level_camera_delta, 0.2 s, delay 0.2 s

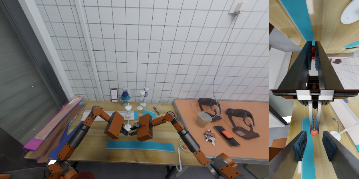R -9 610 374, -74 67 10, 13 0 99, 31. L -52 641 380, 64 76 -9, 15 -1 99, 5. Base. Camera 739, 1 56 83, 100 -2 0

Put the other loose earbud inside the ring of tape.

R484515502500499500475 L500500500500500500495 B500500500
